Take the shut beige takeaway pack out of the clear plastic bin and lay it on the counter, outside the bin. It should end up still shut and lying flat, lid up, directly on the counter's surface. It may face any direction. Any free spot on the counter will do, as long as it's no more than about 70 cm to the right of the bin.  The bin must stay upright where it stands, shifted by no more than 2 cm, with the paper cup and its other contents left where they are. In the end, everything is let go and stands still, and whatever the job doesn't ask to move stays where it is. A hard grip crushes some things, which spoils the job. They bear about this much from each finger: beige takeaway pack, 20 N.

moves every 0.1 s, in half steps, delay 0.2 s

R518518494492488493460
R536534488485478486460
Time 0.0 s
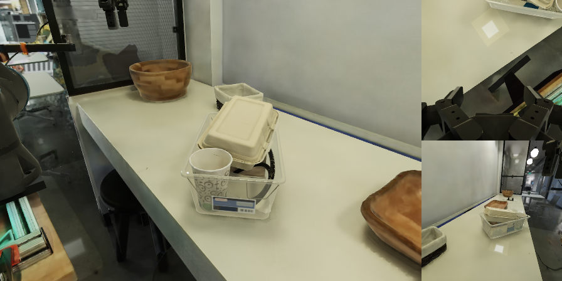C528 R445513427502600499502499400085

R532534489486478488460
R515520494492488493460
R503510498497496500462
R503510498497496500473
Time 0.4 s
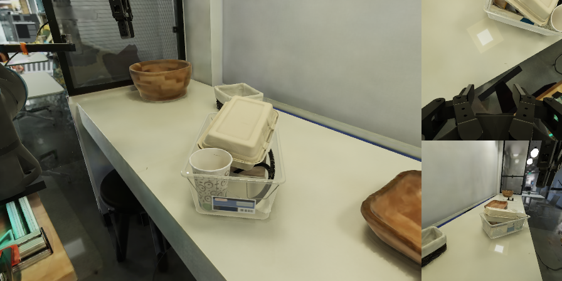C528 R450517426510599493512492401044

R503512498497496500486
R503512498496496498500
R503512498496496498500
R503512498496496498500
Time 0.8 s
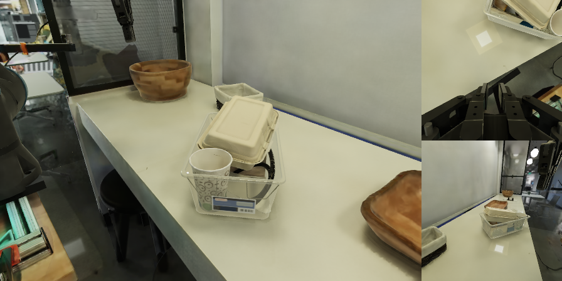C528 R451518426511599492514490401017

R503512498497494500500
R503512498497494500500
R503512498497494500500
R502514496
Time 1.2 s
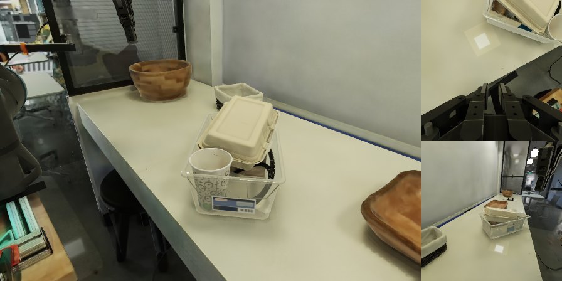C528 R452518425513599491517489402017

R502514496496496498500
R502514496496496498500
R503512498496496498500
R503512498496496501500
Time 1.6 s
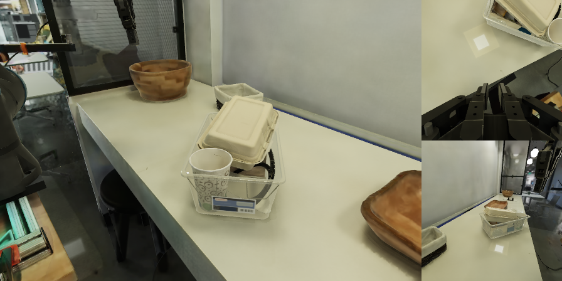C528 R453520425515598489519486403017

R503512498496496501500
R503514498497494500500
R503512498496496498500
R503512498496496498500
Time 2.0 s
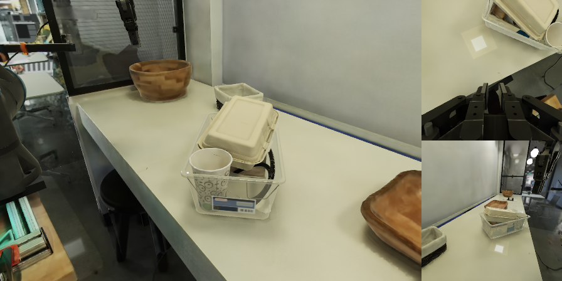C528 R455521424516598488521485403017

R502512496496496498500
R502512496
R502512496497494500500
R503512498
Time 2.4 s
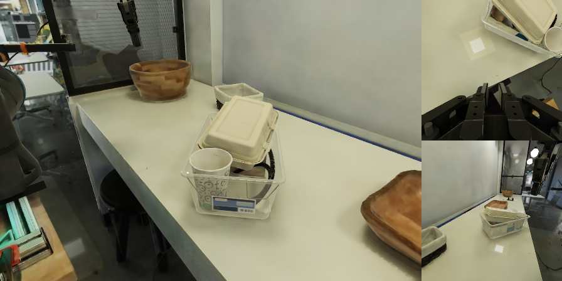C528 R456522424519597487523483404017

R505512496496496498500
R503512498496496498500
R502512496496494498500
R502514496497494500500
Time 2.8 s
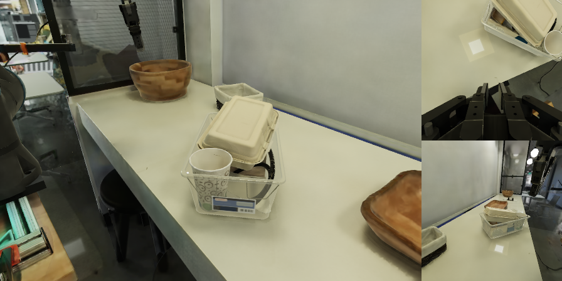C528 R457523424521597486525481405017

R502514496497496500500
R505512496497496500500
R503512498494496499500
R503514498494496499500
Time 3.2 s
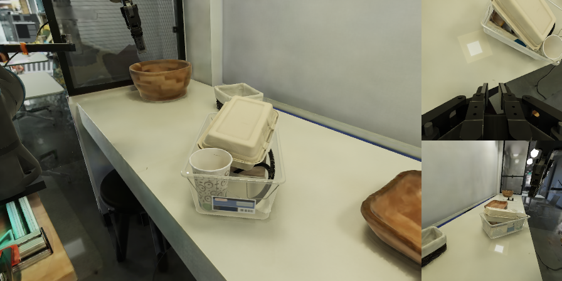C528 R458524423523596485527479406017

R502514496
R504514495497496500500
R504512495497496500500
R502514496496494498500
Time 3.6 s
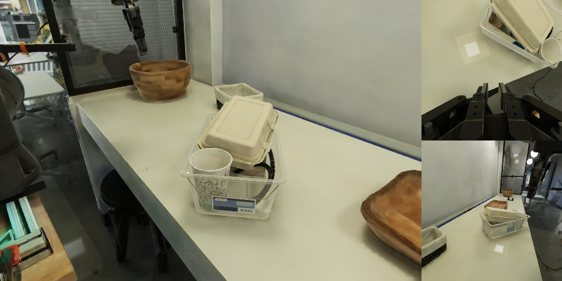C528 R459525423524596483529477407017

R503512498
R503514498496496498500
R505512496497496500500
R502512496496494498500
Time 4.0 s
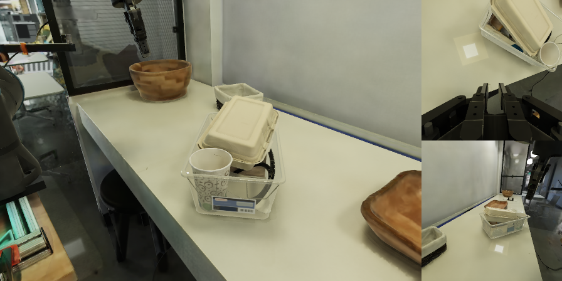C528 R460526423526595483531475408017

R502512496
R502514496497496500500
R505512496497496500500
R503512498496496498500
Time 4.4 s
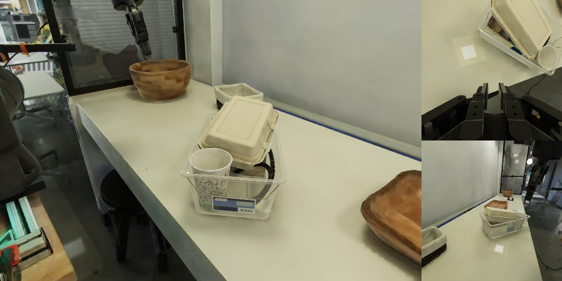C528 R461527422528594482533473410017

R503512498496496498500
R502514496494496499500
R502514496496496501500
R502514496497496500500
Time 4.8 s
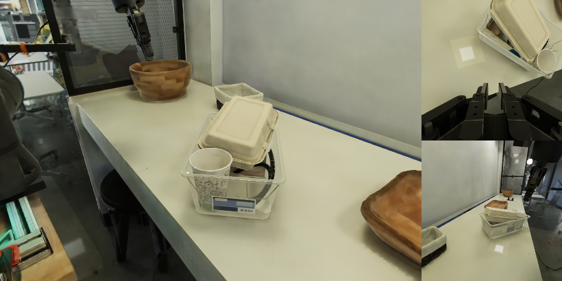C528 R463528422531593481535470411017

R503514498497496500500
R503514498496496498500
R503512498496496498500
R502512496497494500500
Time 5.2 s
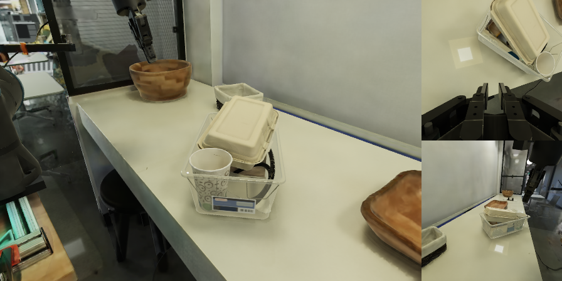C528 R464530422532593480536468412017

R502512496497494500500
R502514496
R503514498496496498500
R503514498
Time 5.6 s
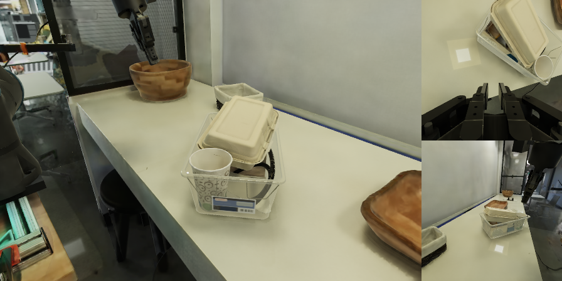C528 R465530421534592480538467414017

R502512496494496499500
R502512496497496500500
R500510497
R499510498
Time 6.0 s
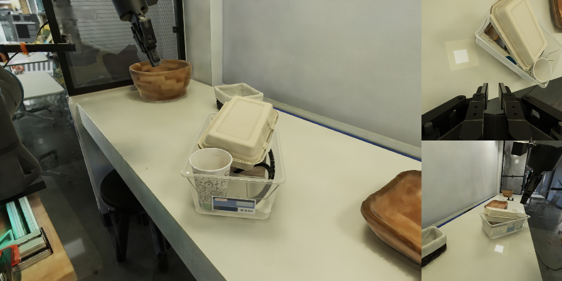C528 R466531421536591479540464415017

R496508498
R496506498
R496506498
R498506497
R499504498
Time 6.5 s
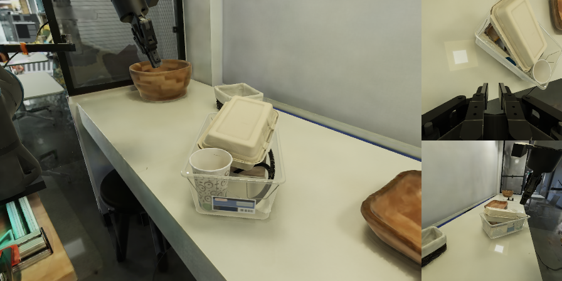C528 R466532421536591479540464416017

hold
R502504499497498500500
R503506498
R506506498496496498500
R506506498
